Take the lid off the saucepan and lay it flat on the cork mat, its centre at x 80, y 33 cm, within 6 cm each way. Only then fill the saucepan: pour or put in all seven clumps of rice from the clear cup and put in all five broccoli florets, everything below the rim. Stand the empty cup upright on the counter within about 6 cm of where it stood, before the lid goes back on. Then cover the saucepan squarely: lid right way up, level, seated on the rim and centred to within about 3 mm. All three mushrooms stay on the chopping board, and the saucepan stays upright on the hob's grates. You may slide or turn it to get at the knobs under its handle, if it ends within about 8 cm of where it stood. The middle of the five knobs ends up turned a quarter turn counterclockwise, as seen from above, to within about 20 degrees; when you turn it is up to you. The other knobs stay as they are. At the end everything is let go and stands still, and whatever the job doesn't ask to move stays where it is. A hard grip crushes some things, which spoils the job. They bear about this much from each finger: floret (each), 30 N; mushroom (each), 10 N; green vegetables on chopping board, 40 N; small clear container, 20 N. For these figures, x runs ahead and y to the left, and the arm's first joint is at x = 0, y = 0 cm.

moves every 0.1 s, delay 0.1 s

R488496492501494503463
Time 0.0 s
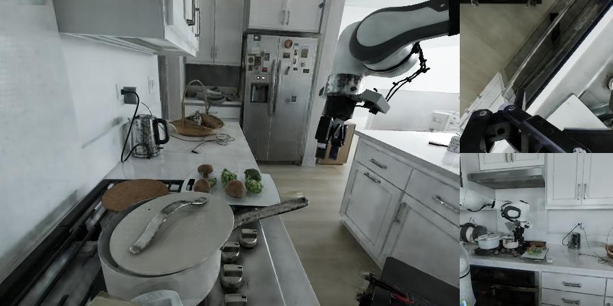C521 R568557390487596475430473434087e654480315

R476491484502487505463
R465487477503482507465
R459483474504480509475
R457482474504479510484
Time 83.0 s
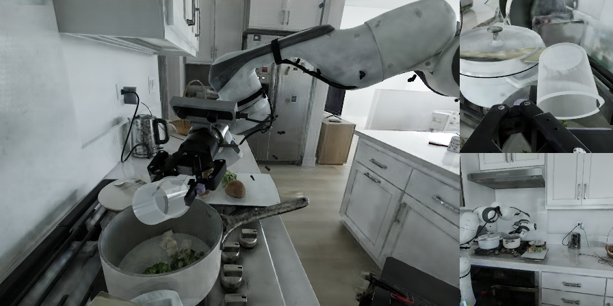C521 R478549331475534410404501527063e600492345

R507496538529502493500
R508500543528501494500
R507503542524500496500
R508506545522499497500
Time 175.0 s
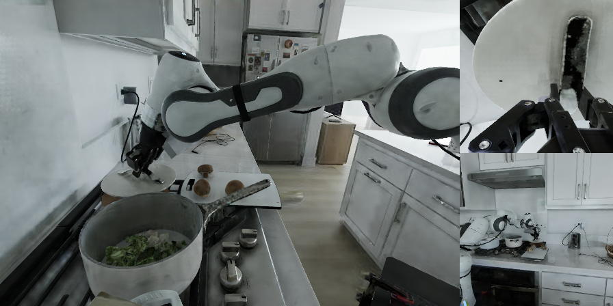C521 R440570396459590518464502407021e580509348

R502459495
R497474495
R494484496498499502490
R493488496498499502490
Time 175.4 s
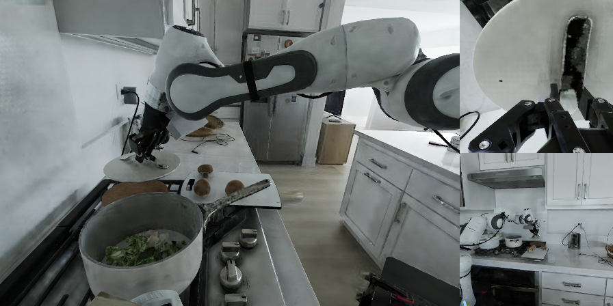C521 R442562395460590519463503407021e583506347

R493488496498499502490
R493488496498499502490
R493488497498499502490
R493488497498499502490
R494490498498499502490
R495494499
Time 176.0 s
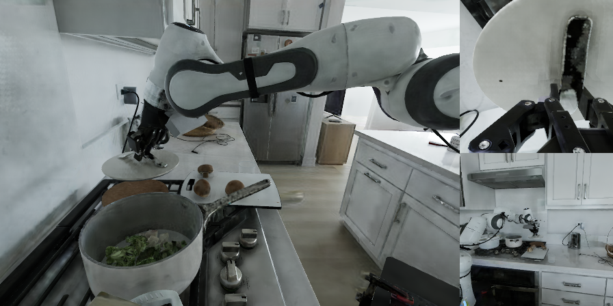C521 R441560394459589518463501407021e583506347

R496498500
R497502500
R498503500
R498503500
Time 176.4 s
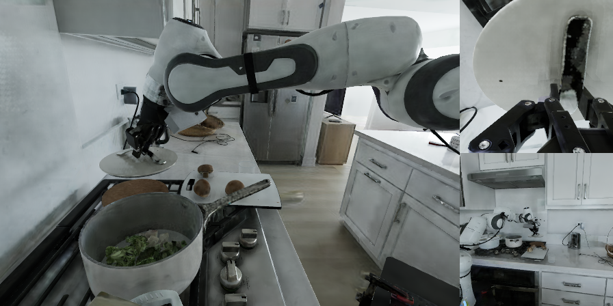C521 R440559394458589517464501407021e582506347

hold
hold
hold
R501498501
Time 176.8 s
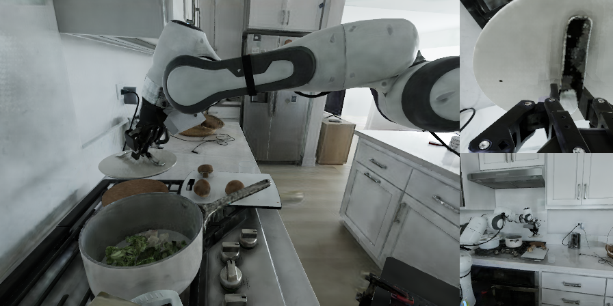C521 R440560394458589516464500407021e582507347

hold
hold
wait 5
R506494487500498500490
R511488474500496500490
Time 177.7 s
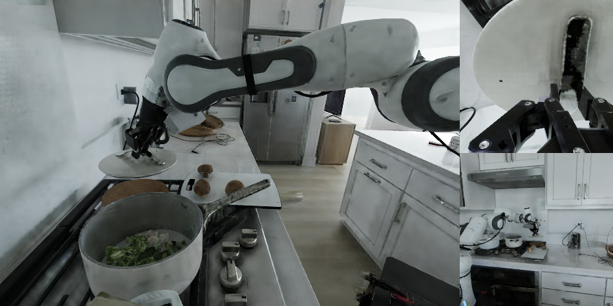C521 R440559394458589516464500407021e583506347

R517483464500495500490
R523481457500494500490
R527482454501494500490
R529485454501494500490
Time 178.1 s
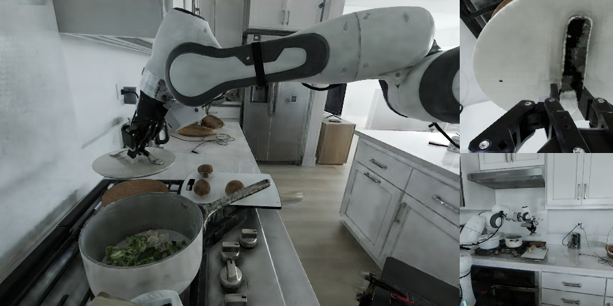C521 R442554383457589513470499404021e587501344

R530491454501494501490
R530495455501494501490
R530498456501495501490
R530500456501495501490
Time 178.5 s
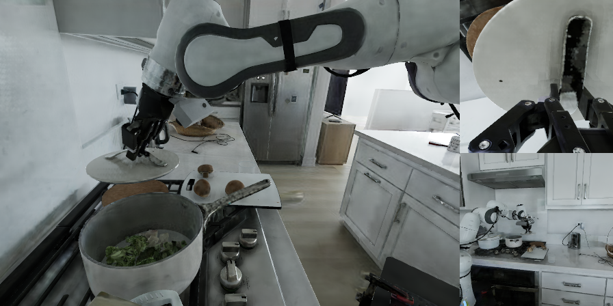C521 R448551369456590509477499403021e594493339

R529501456501495502490
R529502456501495502490
R529503456501495502490
R529503457501495502490
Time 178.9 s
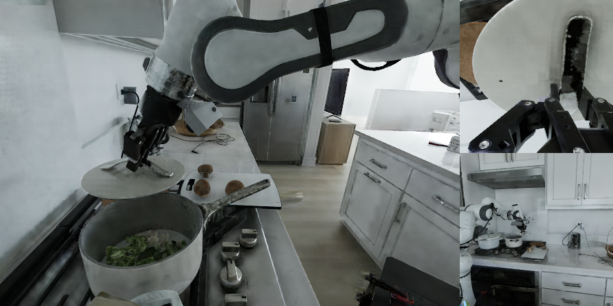C521 R454551355456590506484499401021e601488334

R528503458501495502490
R522501472501497502490
R520504476501498502490
R517506481
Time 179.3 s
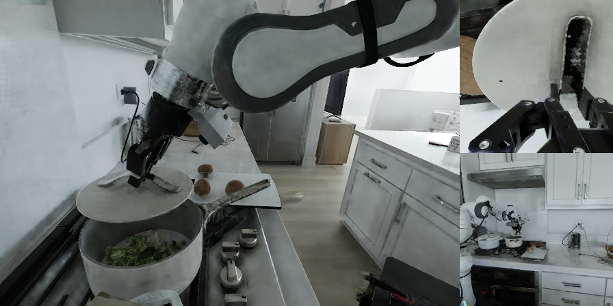C521 R460552343456590504489499401021e607485330

R515508481
R513508482
R512506484500501503490
R510503487500502503490
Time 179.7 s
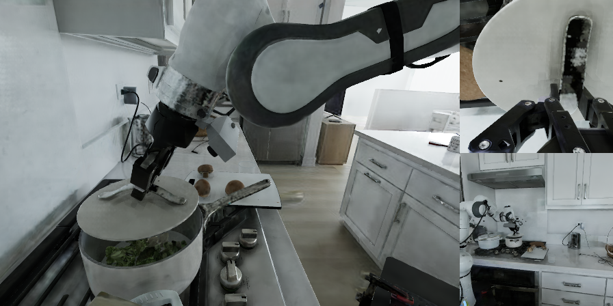C521 R463556337456590503492500400021e610484328

R509501490500502503490
R507499494499503503490
R506500495499503503490
R506501495499504503490
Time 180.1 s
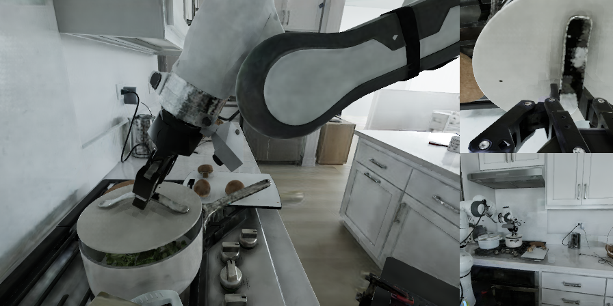C521 R464557334456590503493500400021e611483327

R506502494499504503490
R505502493499504502490
R504499495500504502490
R503497497500504503490
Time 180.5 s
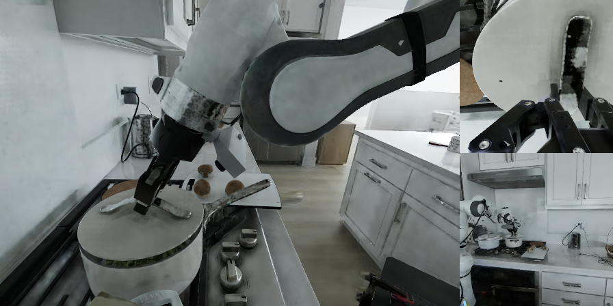C521 R465559333456590503493499400021e612483327

R503496500500503503490
R503496501500503503490
R503496502500503503490
R502496502500503503490
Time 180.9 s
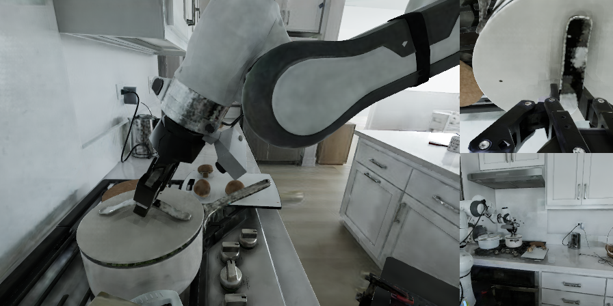C521 R465558332455589503493499400021e612483326

R503497502500503502490
R503498502
R502499502
hold
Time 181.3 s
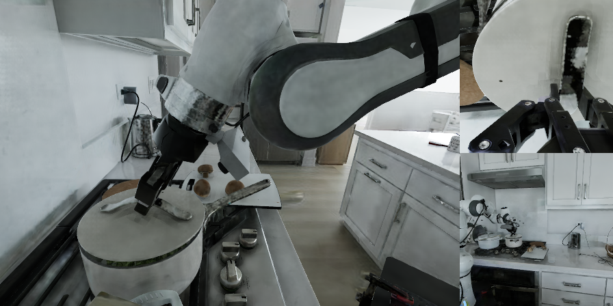C521 R466558332454589503490499401021e614482326

hold
hold
R498501500
R498501500
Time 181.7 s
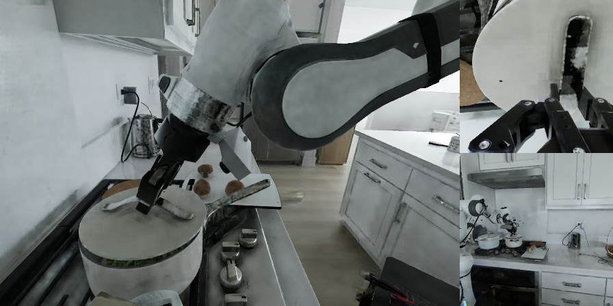C521 R467558332454589504490499401021e614482326

R498500500
R498500501
R498500501
R498500501
R498500500
R498500500
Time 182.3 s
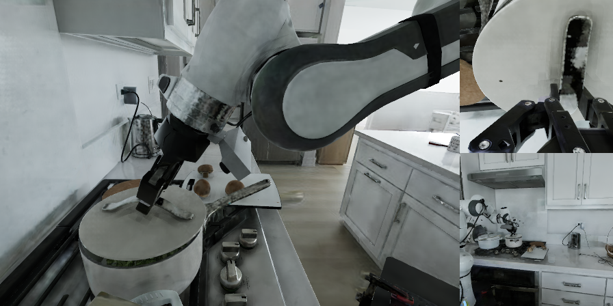C521 R467558333454589504490499401021e614482326

R497502500
R497503499500500498490
R497505499
R496505499
R497505499
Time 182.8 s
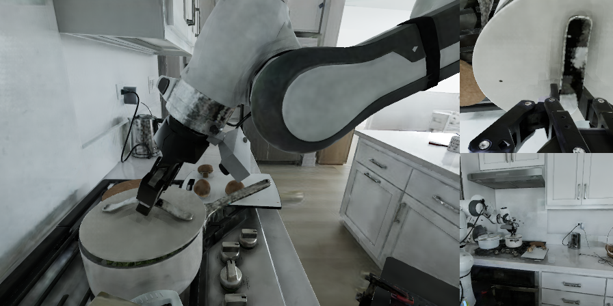C521 R466559333454589504490500401021e614482326

R497505499
R497505499
R497506499
R497507499
R497508499
R497508499
R498507499
R498507499
